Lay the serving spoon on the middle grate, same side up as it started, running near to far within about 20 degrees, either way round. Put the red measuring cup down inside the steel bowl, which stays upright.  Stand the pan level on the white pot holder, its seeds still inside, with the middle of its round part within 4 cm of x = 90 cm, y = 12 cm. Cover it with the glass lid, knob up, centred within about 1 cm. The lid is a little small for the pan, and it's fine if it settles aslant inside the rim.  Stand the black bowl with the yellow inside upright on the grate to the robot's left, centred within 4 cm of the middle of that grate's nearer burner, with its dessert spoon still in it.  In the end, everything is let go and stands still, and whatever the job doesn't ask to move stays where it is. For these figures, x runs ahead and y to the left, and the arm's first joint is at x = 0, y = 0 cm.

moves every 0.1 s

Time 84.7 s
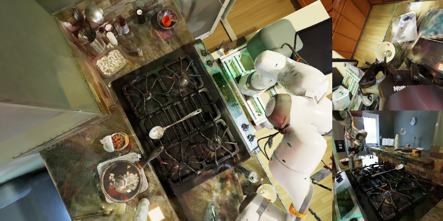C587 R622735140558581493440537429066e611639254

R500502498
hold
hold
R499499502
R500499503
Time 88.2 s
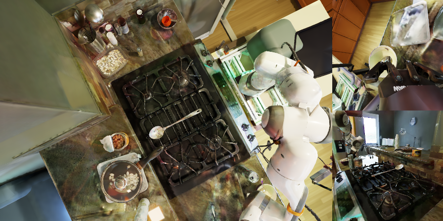C587 R635753136558581494440538430040e612646247

R501498501
R500497501
R500496501
R499497502
R499498502
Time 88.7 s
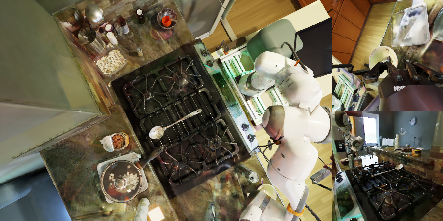C587 R635752136559581493440538429040e612646247

R499499502
hold
hold
hold
hold
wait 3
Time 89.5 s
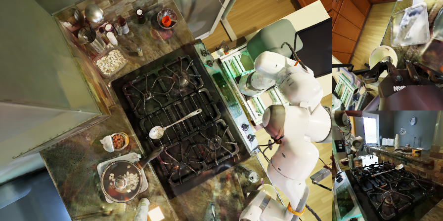C587 R635752137559581493440537429040e612646247

R500500500501500500460
R500500500501500500460
R500500500501500500464
R501500500501500500474
R501500500501500500484
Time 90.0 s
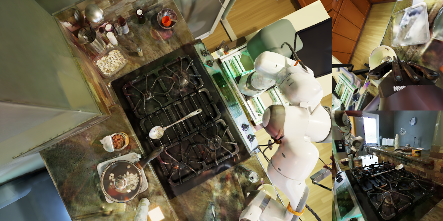C587 R635752137558581493440537429006e612646247

R501500500501500500494
R501499499500500500495
R501499499500500500495
R500499499500500500495
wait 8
R500489499
R501479498
R502460498
R503444499
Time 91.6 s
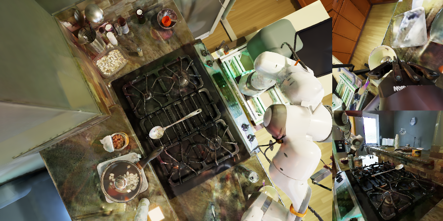C587 R635747135559581493440537429005e613644248

R504431500
R504424500
R505424501
R504426501
R493437511
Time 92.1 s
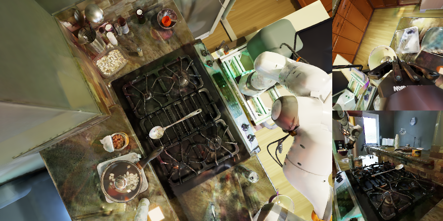C587 R636719134559580492440537429005e616637255

R482447521
R471469530
R463486536
R462499539
R464506543
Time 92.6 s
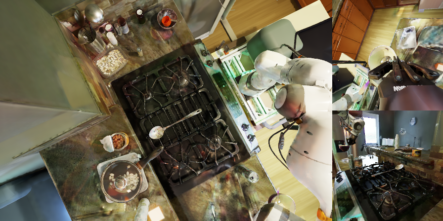C587 R625708142559581493439538430005e615631262

R466507544500498501495
R469505544
R469502545498499501495
R469501545
R470501545
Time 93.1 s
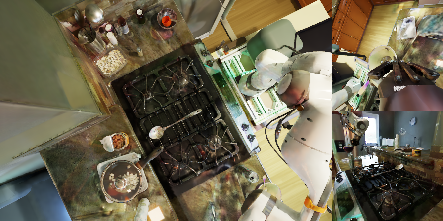C587 R612709155557582493439537430005e614627269

R471501545
R471501544
R472501542
R471501542498498500495
R471501542
